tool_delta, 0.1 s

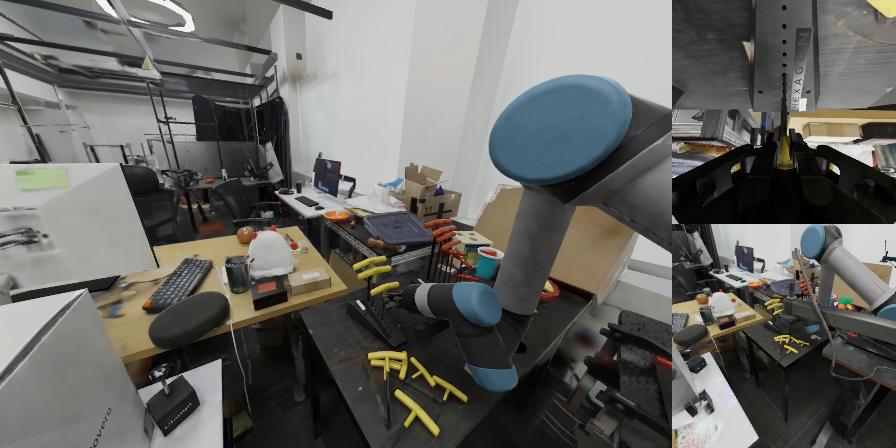R 163 441 522, -38 58 72, -89 0 -46, 9. Camera 568, 0 36 93, 100 -1 0

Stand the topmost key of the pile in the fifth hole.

R502500502500500500491
